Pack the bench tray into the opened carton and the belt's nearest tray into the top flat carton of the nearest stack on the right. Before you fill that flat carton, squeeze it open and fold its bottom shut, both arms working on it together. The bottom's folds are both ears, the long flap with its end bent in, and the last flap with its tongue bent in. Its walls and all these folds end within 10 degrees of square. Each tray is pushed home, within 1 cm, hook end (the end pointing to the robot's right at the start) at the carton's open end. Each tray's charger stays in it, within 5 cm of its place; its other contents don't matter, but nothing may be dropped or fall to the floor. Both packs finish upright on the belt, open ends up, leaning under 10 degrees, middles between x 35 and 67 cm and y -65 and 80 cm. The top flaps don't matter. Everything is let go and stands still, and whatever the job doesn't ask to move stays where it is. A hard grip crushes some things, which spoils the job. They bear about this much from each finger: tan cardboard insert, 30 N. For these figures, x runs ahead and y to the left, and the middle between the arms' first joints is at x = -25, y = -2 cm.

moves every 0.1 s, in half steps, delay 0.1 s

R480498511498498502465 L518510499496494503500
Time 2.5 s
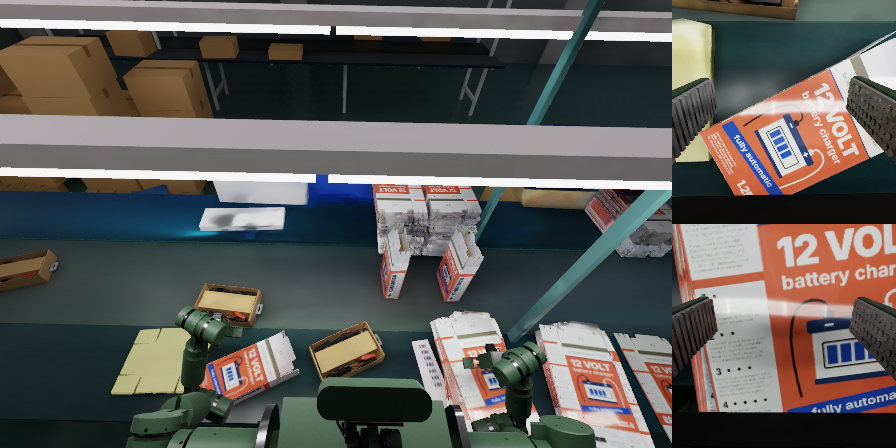C547 R625774344503597525600497500086e630759299 L406772367500596528600500500086e402755312

R461496520497494505465 L536520500493490505500
R431494537497490507474e488484536 L565534500487482508500
R405494552495488507494e481478548 L587546500482476511500
R399492555493486507507 L597550501480474511500
R393490556493484509500 L601550500482472511500
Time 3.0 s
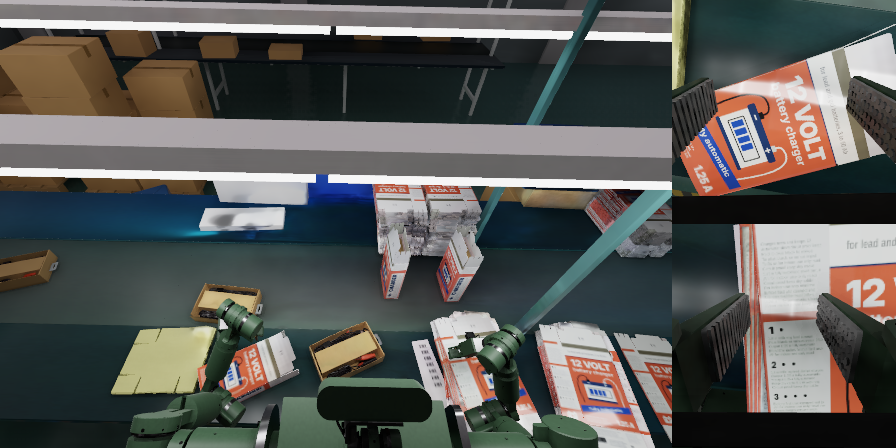C547 R605773355494598521599504510049e624755308 L425782367487598513598510519086e416754315

R391498552494484511500 L601550500482474511500
R389504550494484511500 L601548500480474511500
R391522538492482511500e477484520 L583540499483476511500
R393538527492480511500e485492510 L569532499487482508500
R403556515492480511500 L549524500489488506500
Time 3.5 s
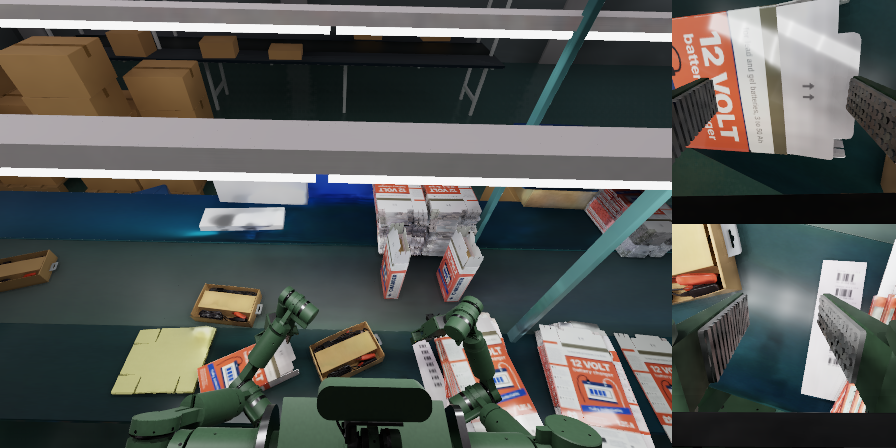C547 R577776367482597513596515524049e614750316 L447794367477597494590523538086e436749318

R406568505490480512500 L535516501493490505500
R421564498491484509500 L518506501498494502500
R435556496493486509500
R455540497495490507500e515498504
R471526498496494503500e524494510 Le487500508
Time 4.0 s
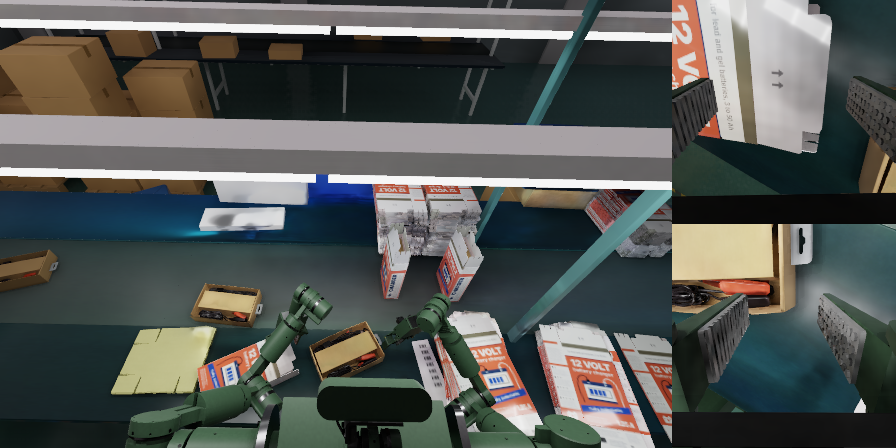C547 R553792368469595502588528538049e610751314 L453796367475596488587527542086e442745320

R490514500 Le487500508
hold
hold
hold
hold
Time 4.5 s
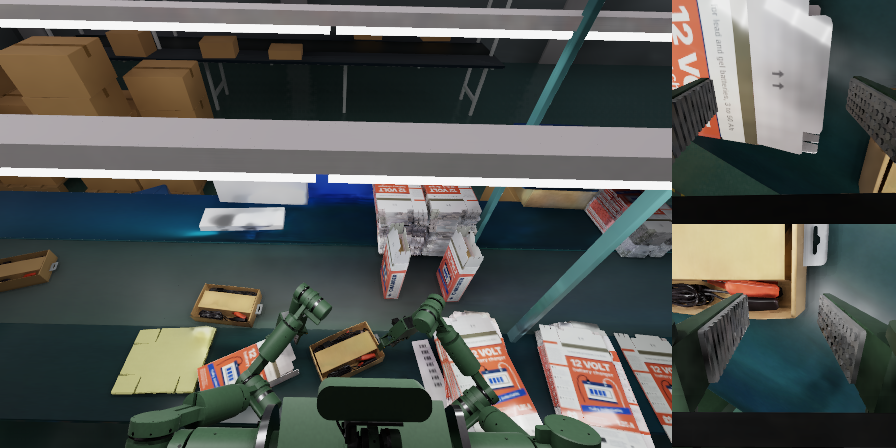C547 R552794368470595500588528539049e613751315 L453796367475596488587528542086e441745320

hold
hold
hold
R498508502501498492472 L493520495
R498516502499498484472 L489538492
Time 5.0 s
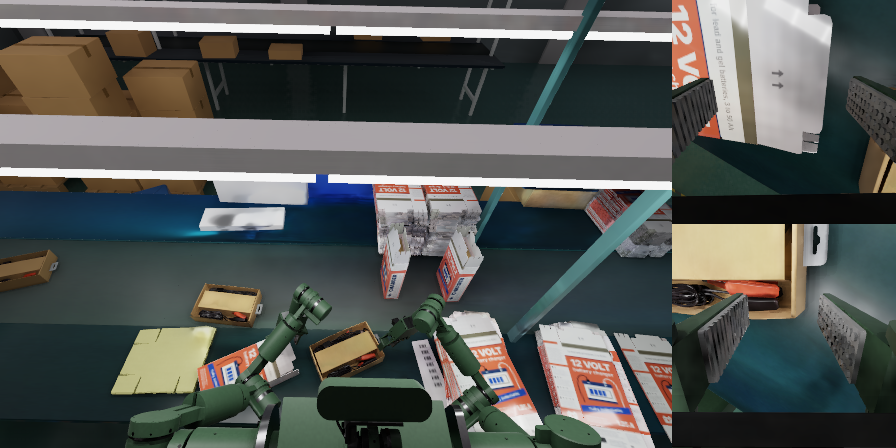C547 R552794368471596500588526540045e612750315 L453797367475596488587527542086e440745320

R496516503499498480480 L486544490
R494518503500498478500e482476527 L487544492
R492518503500498478506e482474525 L489538494
R497518505500498478500 L491532493
R497520505501498482500 L487508492500502498500
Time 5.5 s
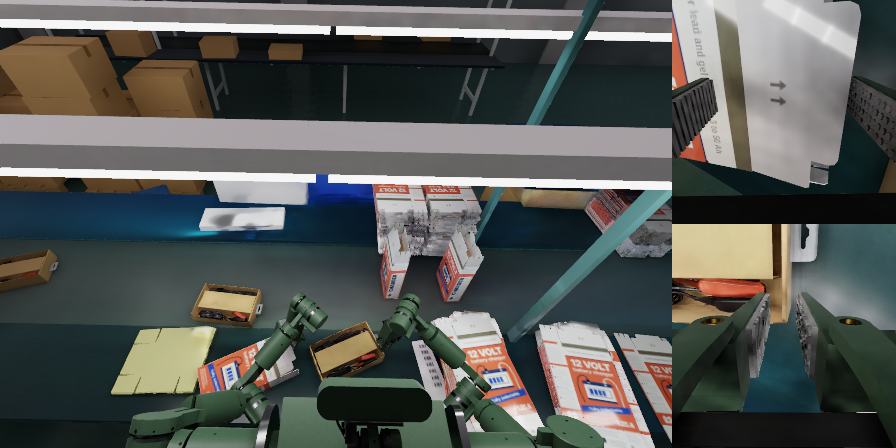C547 R551800369493600500591506541019e606745320 L450809365475596489586527542086e435750315

R496524503501498484500 L482486491501502494500
R496528501501498492500 L487476492504500489500
R498530500 L489470494508500485500
R502532500 L487470494511500478500
R502532500 L485472492512500474500
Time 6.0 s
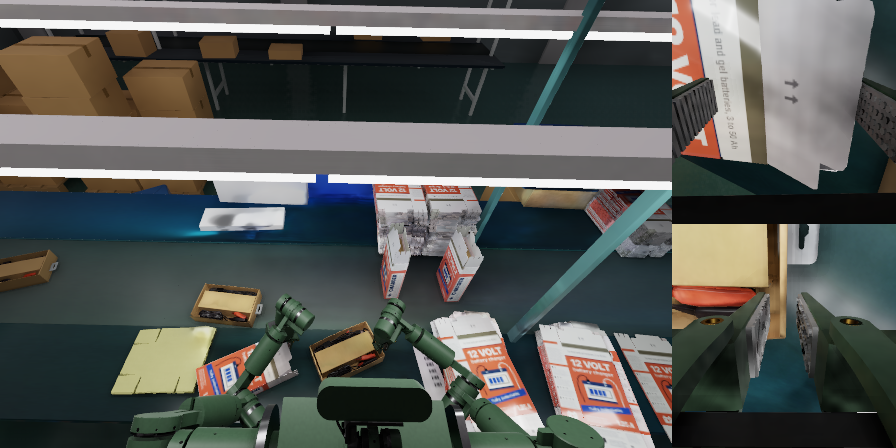C547 R550808369500600500591500542019e602744321 L446802363488599494589513543086e431754311

R502532498 L487482492509500478500
R500532498e510500500 L491488495508500485500
R500530500e511498504 L495494497505500493500
R504526501
R502514500
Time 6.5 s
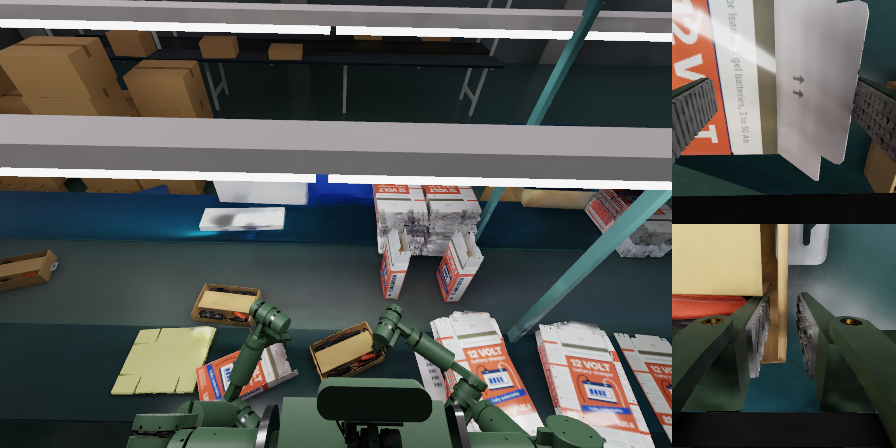C547 R550815369500600500591500542019e604745320 L444799362500600500590500543086e427758307

hold
hold
hold
R500500500500500500481 L498502498500500500460
R500500500500500500481 L496502499500500500460
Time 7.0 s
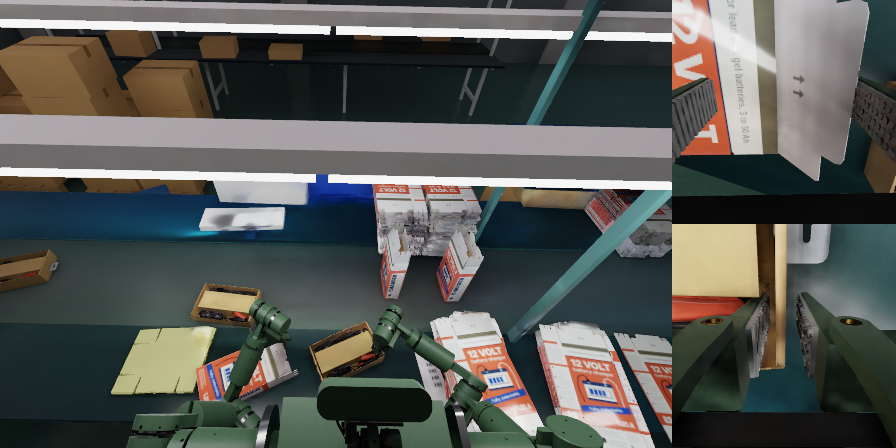C547 R550817369500600500591500542015e604745320 L444799362500600500590500543082e426758307

R500500500500500500489 L495500497498500500460
L495500497500502500460
L496500499500502500462
L498500498500500500476
R513492506 L498498500500500500494
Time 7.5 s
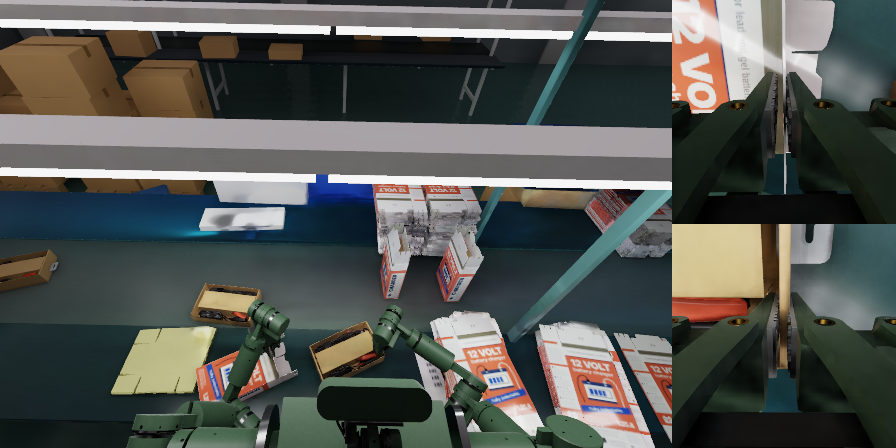C547 R550817369500600500591500542004e605745320 L443799362500600500590500543002e426758306

R526484512e525488516 L496500499
R529482502500510500496e528496508 L496500499
R531484489500520500496 L496500499
R516490475500524500496 L509494503502506498498
R506496465500528500496 L521486507501512496498
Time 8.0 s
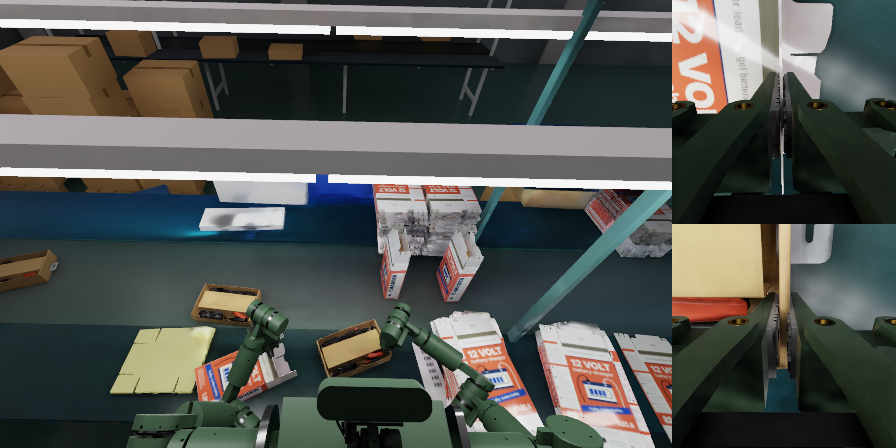C547 R557813367501600500595499530004e610747319 L443799361501600500591499541002e426758307

R502498463500526500496 L541490514501518494498
R502500463500526500496 L556496519503522491498
R500498462500526502496 L558498521502524489498
R502498461500526502496 L558500521503524491498
R502498463500528500496 L558500521503522491498
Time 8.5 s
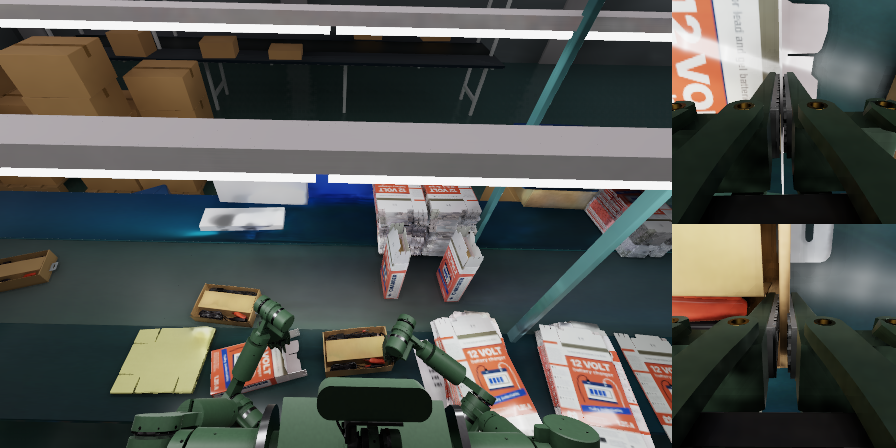C547 R559812357500600500600500505004e610752311 L457797366509600501597491521002e428755311

R500498464500526500496 L558498521501524492498
R501498467500522500496 L556498521501524492498
R502498471498520500496 L556498521503522491498
R498500486500510502496 L543502513501516494498
L528506508501510496498
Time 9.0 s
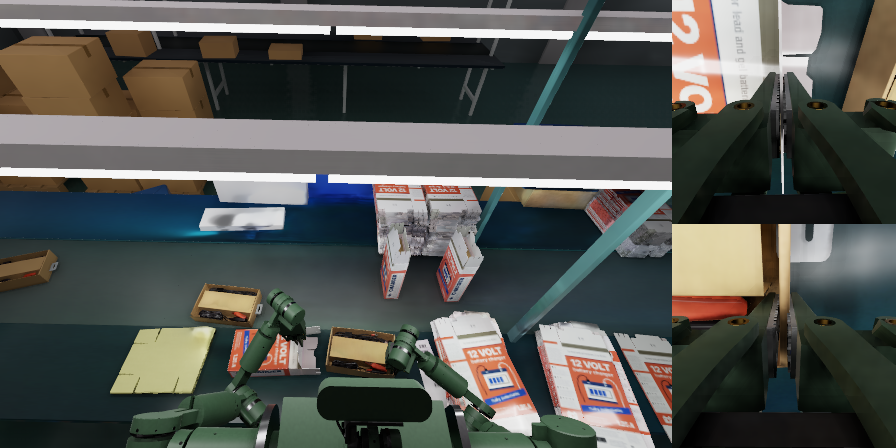C547 R559812349500600500599500486004e609756305 L472798371516599500599484501002e431752315

L513504504
hold
hold
hold
R499498496 L500506500
R501498492 L498512500
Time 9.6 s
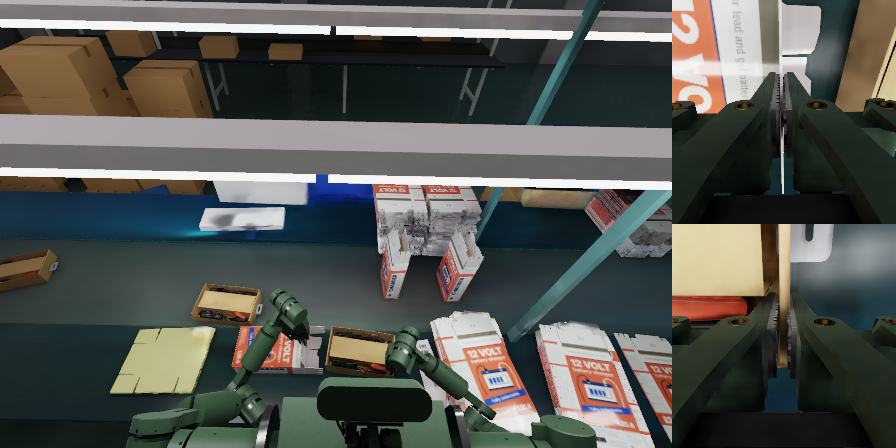C547 R559812349500600500599500486004e609756304 L473798372517598500598483499002e431752315

R499500494 L497508496
R500502500 L499500492
L501494494
L502490498
L502492502
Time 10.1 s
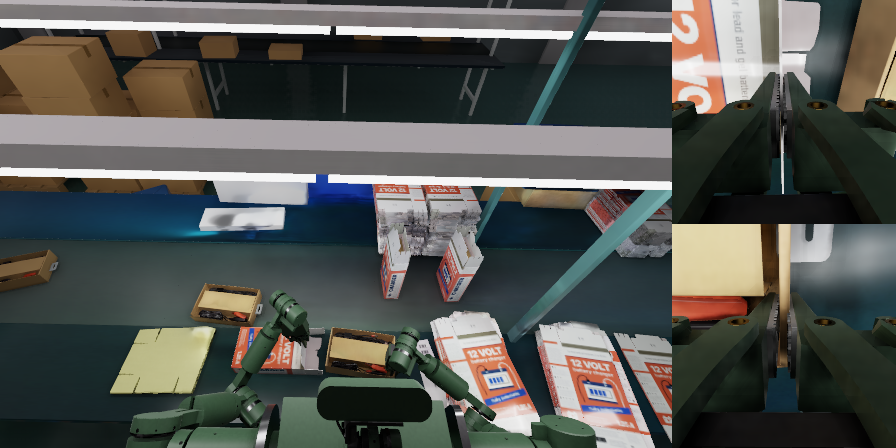C547 R559812348500600500599500486004e609757304 L473798371517598500598483499002e431752314

hold
hold
hold
R492496501
R484494503
R476494500
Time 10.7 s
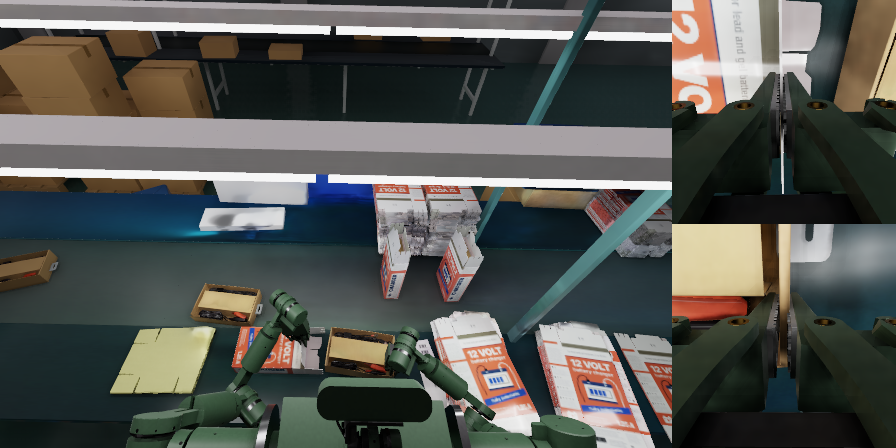C547 R557811349500600500599500486004e608757304 L474798371517598500598483499002e432752315

R471492498
R478494487
R486498476
R478502487
R468504505498496500496
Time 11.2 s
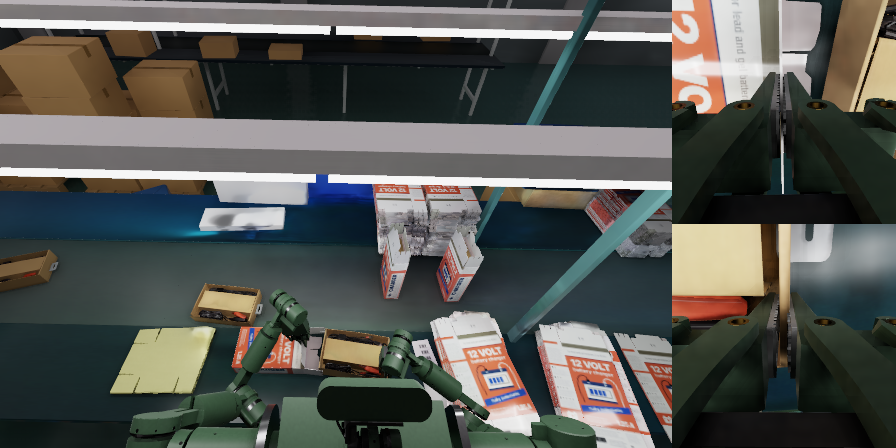C547 R551810346500600500599500486004e603756305 L474798371517598500598483499002e432752315

R468508515
R469514521
R470518515
R471518509
R476514504
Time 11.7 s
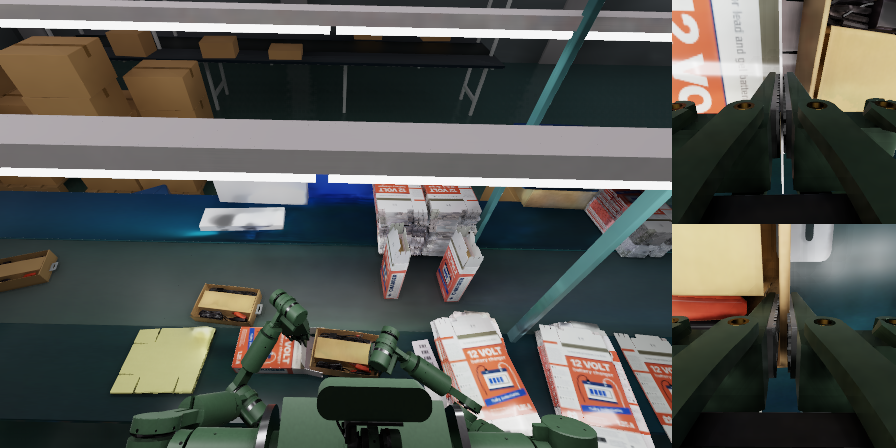C547 R543814350500600499599500488004e598753307 L473798371517598500598483499002e432752315

R480508501
R478504500
R474502500
R483492497
R493484493
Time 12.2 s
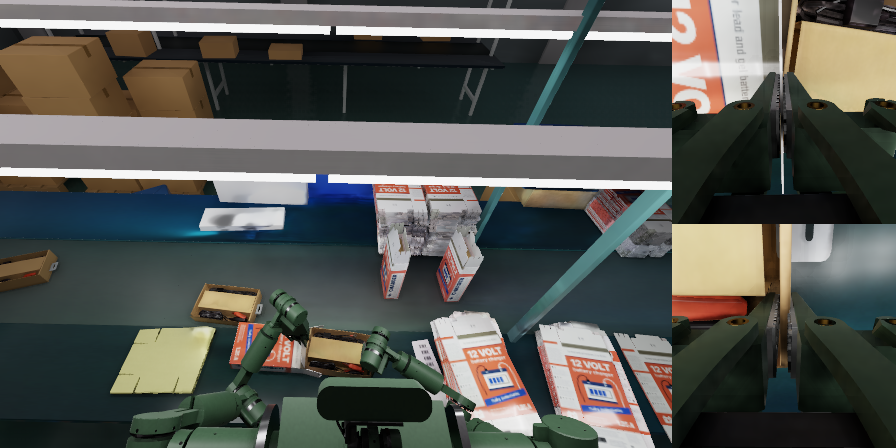C547 R537815350500600499599500487004e594751308 L473798371517599500599483499002e432752315

R496492490
R496498486
R491500493500496500496
R486500502
R485500510500494500496
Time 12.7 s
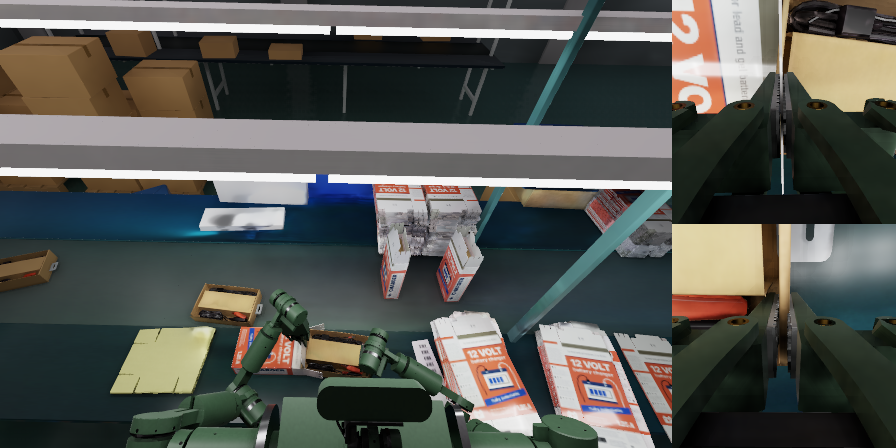C547 R535814348500600499599500488004e592750308 L473798371517599500598483499002e432752315

R485500519500490500496
R484500527500488500496
R481502533500486500496
R476502526502490500496 L500500500
R471502519502494500496 L500502500
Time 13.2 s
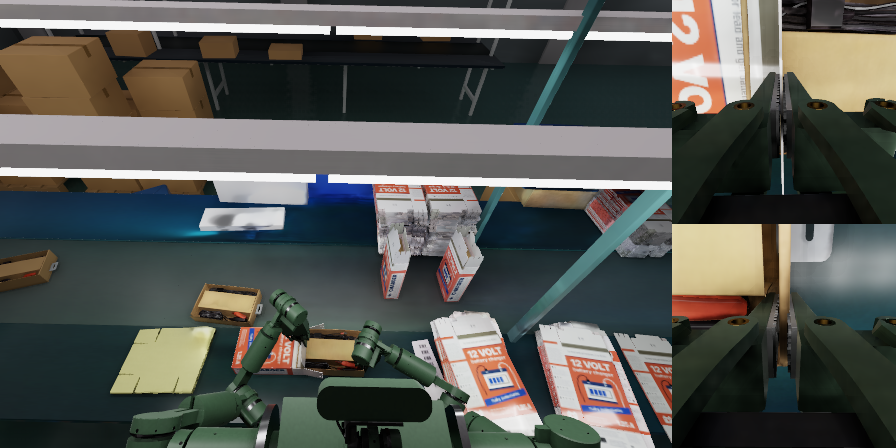C547 R530814355500600500600500498004e588746312 L473798371517598500598483499002e432752315

R467502511 L498504498
R469502507500498500496 L498504498
R476502504
R482500501 L500502500
R490500500
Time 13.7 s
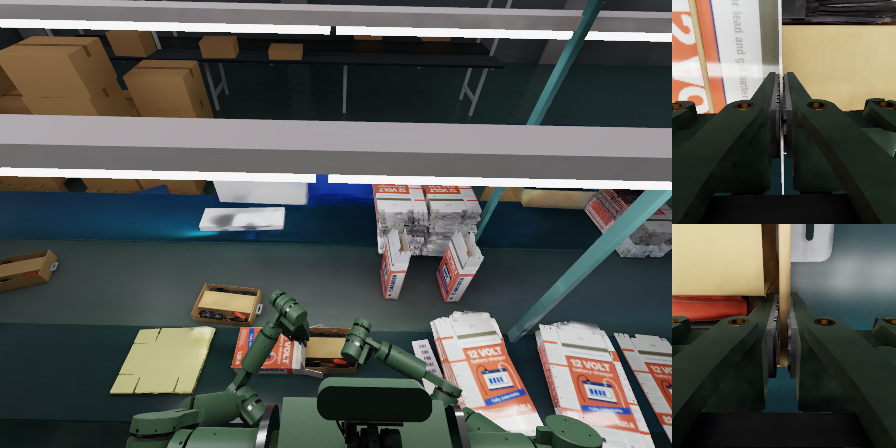C547 R523815357500600500600500500004e583742314 L473798371517598500598483499002e431752314

Re503494508
Re505496507
hold
hold
hold
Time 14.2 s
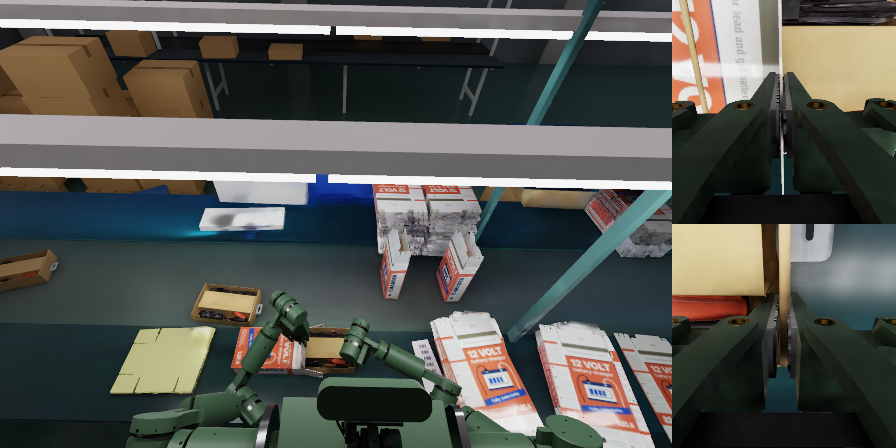C547 R522815357500600500600500500004e583741315 L473799371517598500598483499002e431752314

hold
hold
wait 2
R500498500500500500540
R500496500500500500540
R502478500500500500540
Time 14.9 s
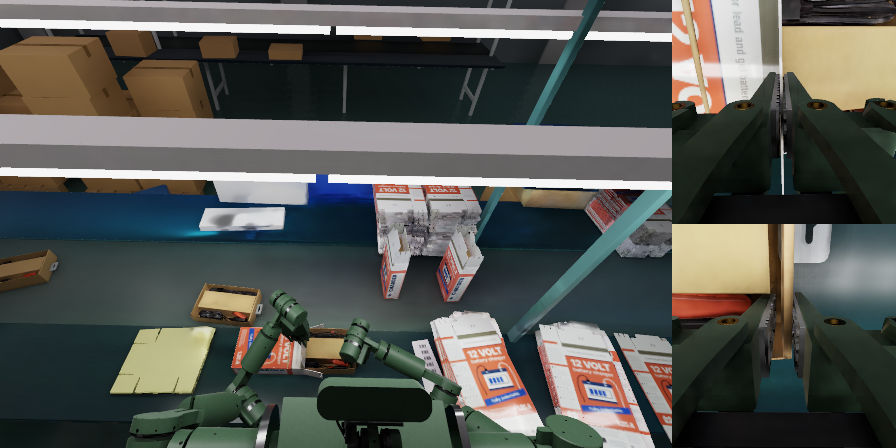C547 R522815357500600500600500500030e583740316 L473799371517598500598483499002e431752314

R502462500500500500539
R503452506493512507526
R506444509488526512515e521484531
R513470518479546520500e539498526
R521498527472560529500
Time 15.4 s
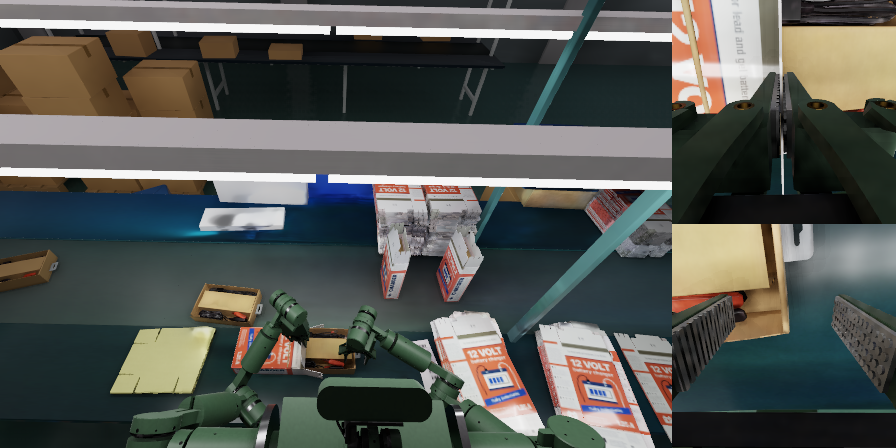C547 R523804358492599493598507484067e586739319 L473799371517598500598483499002e431752314

R522506525469566531500
R524506526469570531500
R524506526469570531500
R524508524467568532500
R523508527469566531500
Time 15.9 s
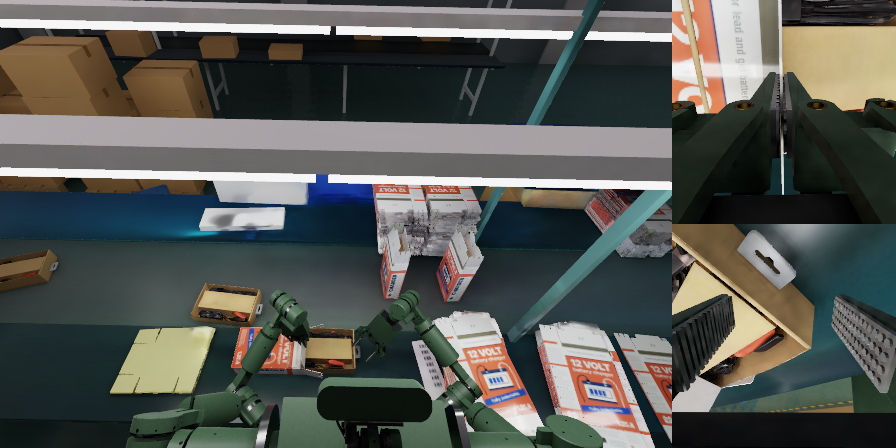C547 R529805366453587483562518424067e601748316 L473799371517598500598483499002e431752314

R520510525469566531500
R506520515472560527500
R495528509476552524500
R488534500480536517500
R483538497486526512500
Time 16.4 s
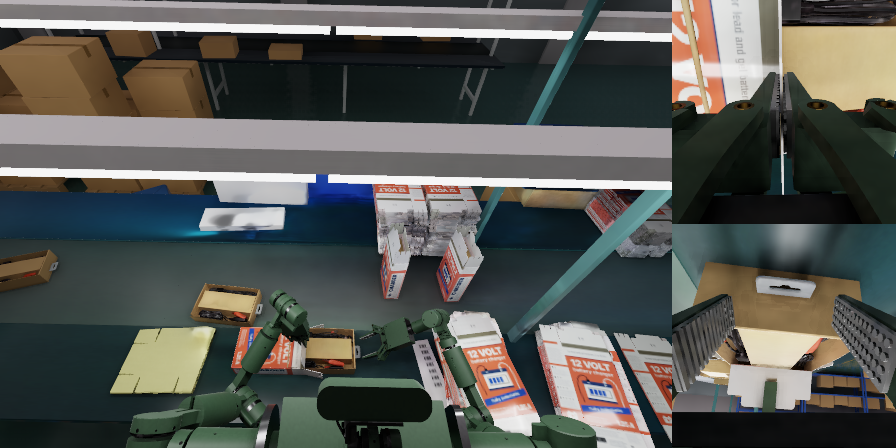C547 R530810371425566498505503400067e607759300 L473799371517598500598483499002e431752314

R483532497493514507500e481510473
R487530494
R492514499
hold
hold
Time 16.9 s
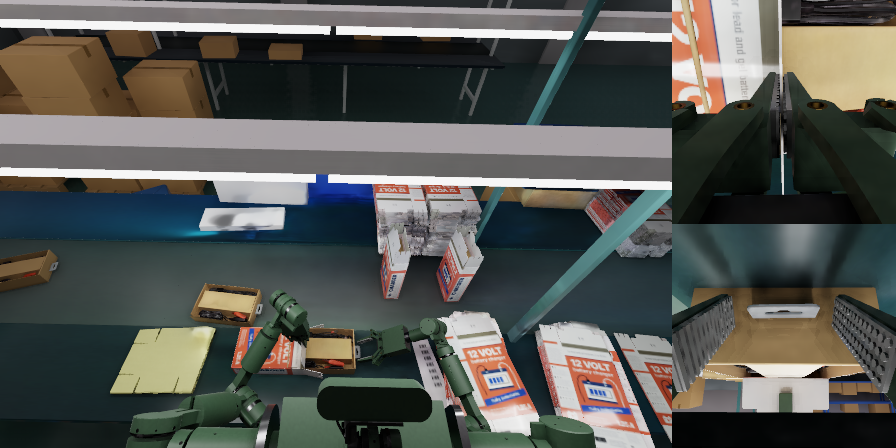C547 R527816371423564501499500400067e604761296 L473799371517598500598483499002e431752314

hold
hold
R500500498500500500477
R500500498500500500477
R502500500500500500484
R502500500
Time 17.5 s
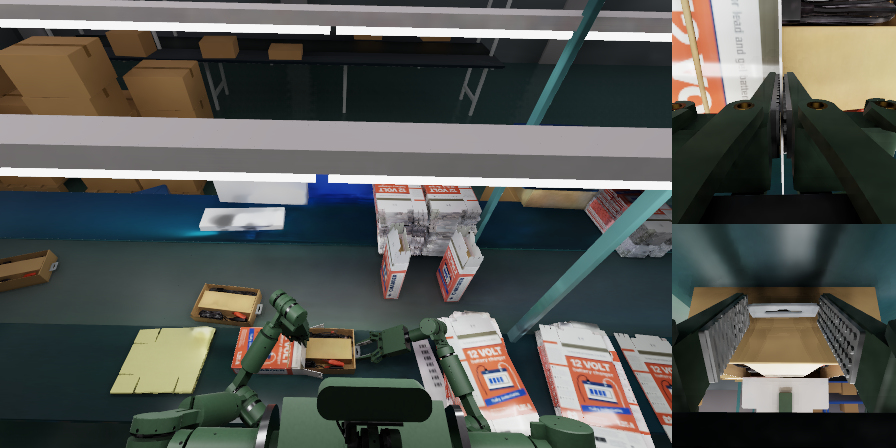C547 R527816371423564501499500400049e604761296 L473799371517598500598483499002e431752314

hold
hold
R496496501500500500506
R492490499
R467492499
R445498501
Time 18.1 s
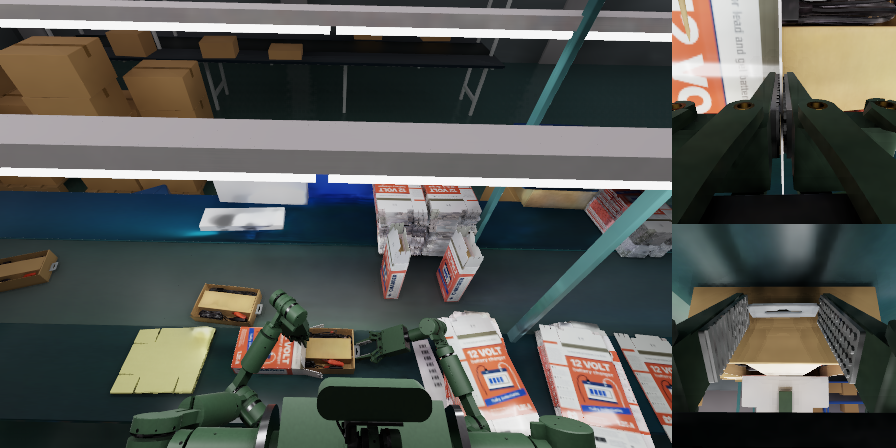C547 R524815371423564501499500400049e602760296 L473799371517599500599483499002e431752314

R435498500
R429498499
R427498500
R429498499
R431498499
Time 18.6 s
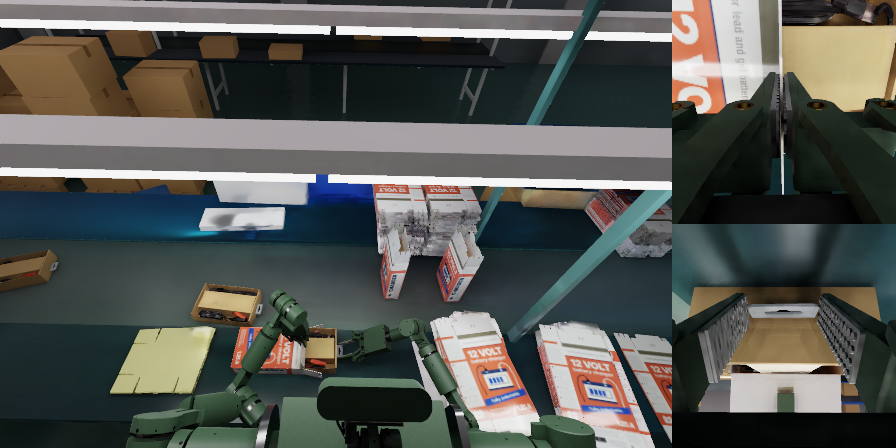C547 R507815371423564501499500400049e594758298 L473799371517599500599483499002e431752314

R429496499
R429498499
R429498499
R433498499
R437498500
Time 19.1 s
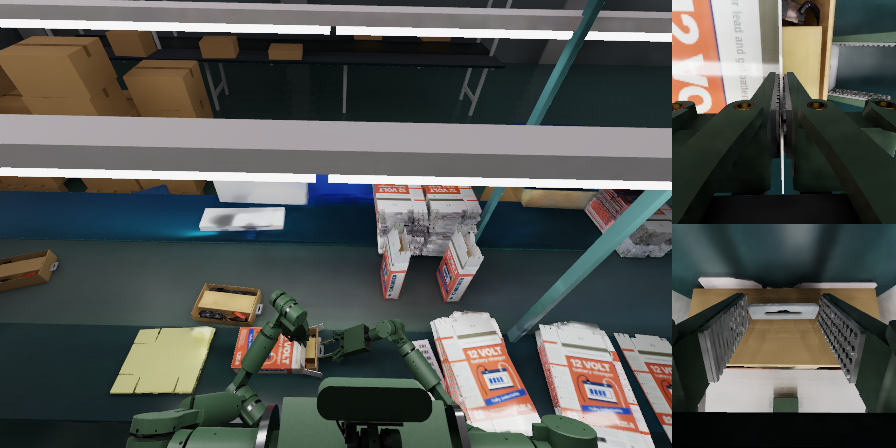C547 R488815371423564501499500400049e585753301 L473799371517599500599483499002e431752314

R453498499
R467498499e497486519
R474498500e503490518
R482500501
R490498500
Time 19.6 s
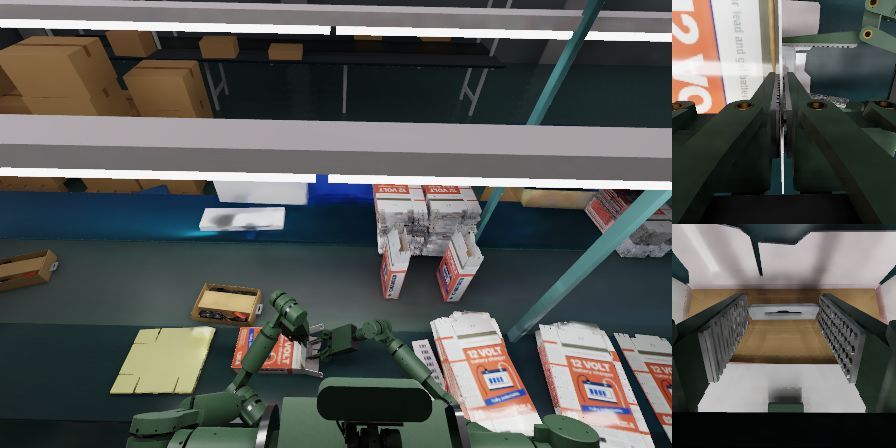C547 R477815371423564501499500400049e581748305 L473799371517598500598483499002e431752314

R496498501
hold
hold
hold
R502498500500500500536
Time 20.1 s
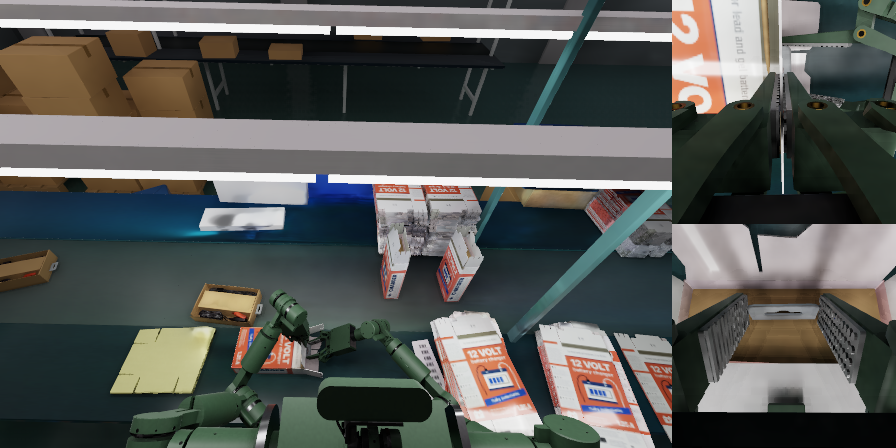C547 R477815371423564501499500400049e581748305 L473799371517598500598483499002e431752314

R504496499500500500537
R522494499500500500529
R540490500500500500510
R575480498500500498500 L490478500499500494498
R603470498e566536483 L480458501500500488498
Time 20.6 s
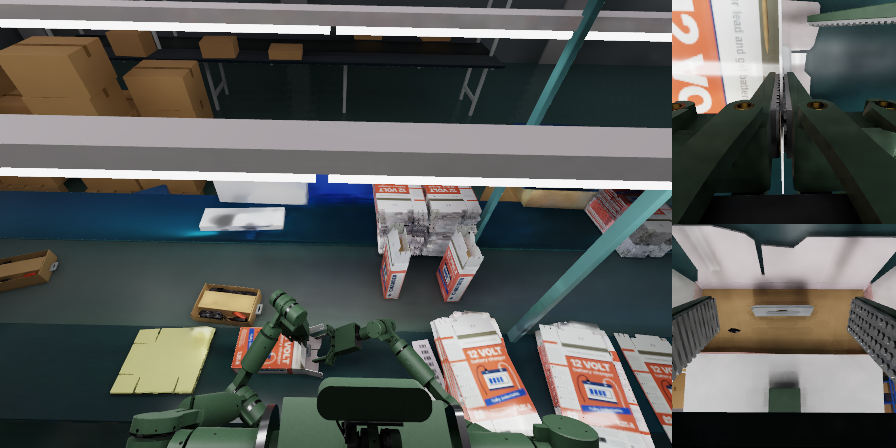C547 R484812371423564500499500400084e585751304 L473798371518598500598482499002e431752315

R609458495501500492500e567530487 L462428506501498482498
R610450489502498486500 L446402507500496476498
R606444489502498486500 L432398521502490473498
R605442487502498486500 L424404528502484473498
R604440490502498486500 L416410530502482473498
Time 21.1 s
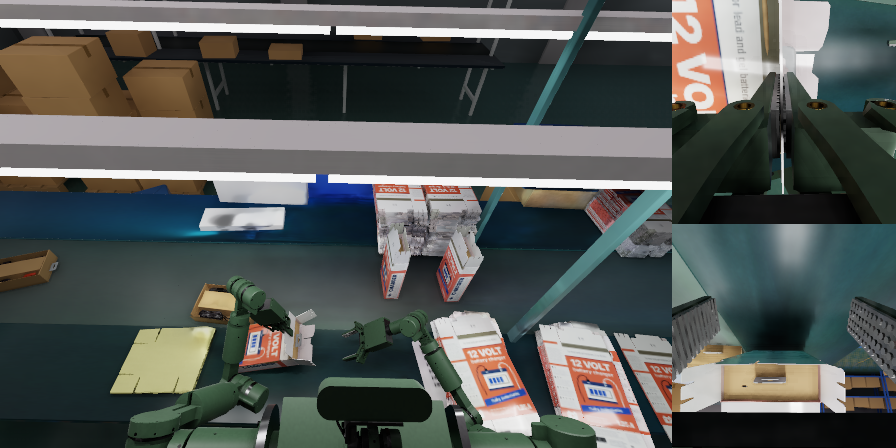C547 R516797367431573499502500400084e600757302 L457773374541591502591459504002e425747322

R604440490502498486500 L407416527504480473498
R605440487502498486500 L397426516504478475498
R606440489502498486500e522490525 L392434509504480475499
R604440490502498486500e519486529 L391444501506480475499
R601440488502500486500 L388452494506480475499e417488503
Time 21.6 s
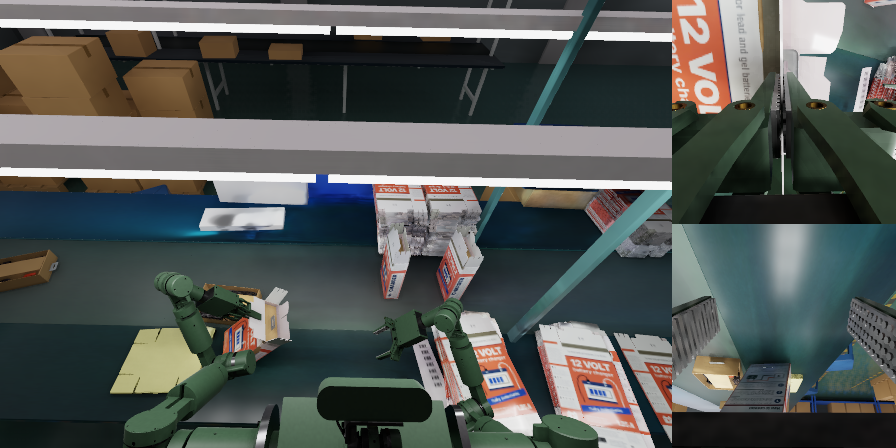C547 R542782363442581498505501400084e609756307 L432755377560579513578439516002e414740329

R607448487503498483500 L394456485506480475498e414494494
R611456486503498483500 L401460477507482479498
R615464486502498486500 L421448476509480478498
R617470483502498486500 L439436475509476478498
R617480483501498484500 L497428492506478487498e494482511
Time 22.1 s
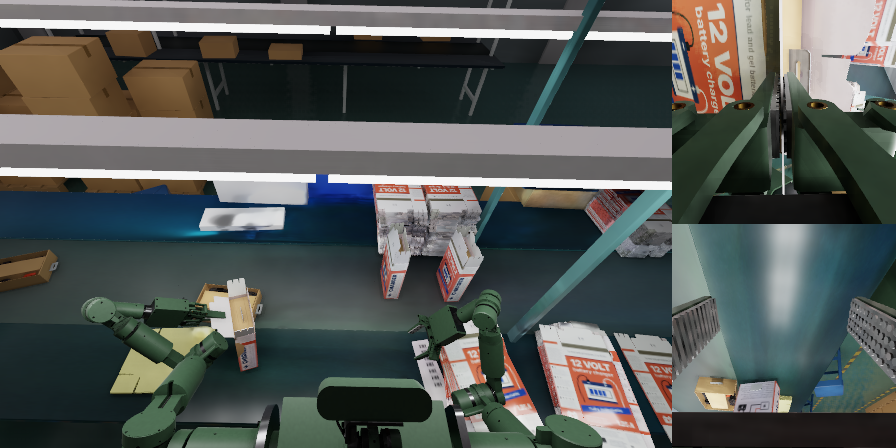C547 R574770358455589498508501400084e619751315 L407742371572563530558422524002e398736331

R619488483501498484500 L550422508503478493498e525486516
R620496481502498486500 L573436523501480496498
R500500500500500500500 L500500500500500500494
R500500500500500500500 L500500500500500500494
R539500490 L524484508498492498495
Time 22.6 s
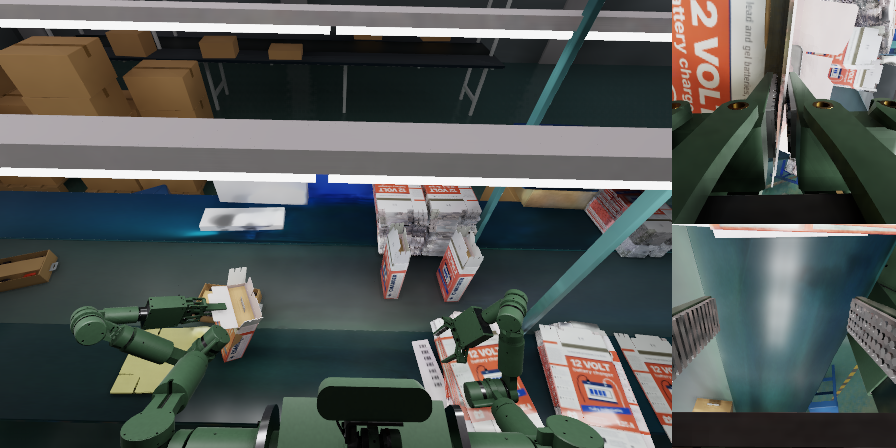C547 R595767354464593497510501401084e628749317 L413729373570559541551419530005e400733334

R514500500 L502496502
L491504497
hold
hold
hold
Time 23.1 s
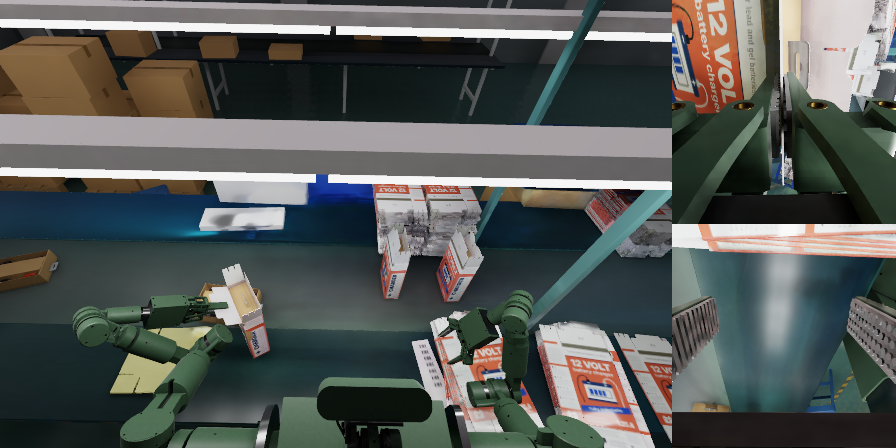C547 R597767354465594497510501400084e630748317 L413728373570558542550419531002e402732334

hold
hold
hold
hold
hold
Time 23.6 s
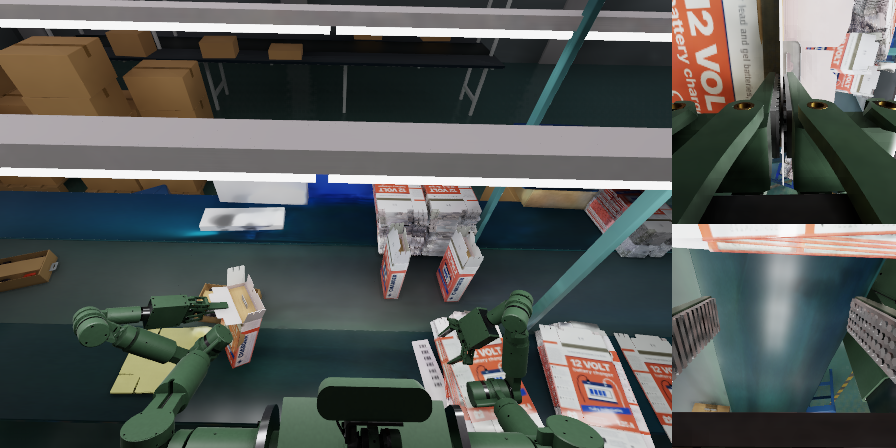C547 R597767354465594497510501400084e630748317 L413728373570558542550419531002e402732334

hold
hold
hold
hold
hold
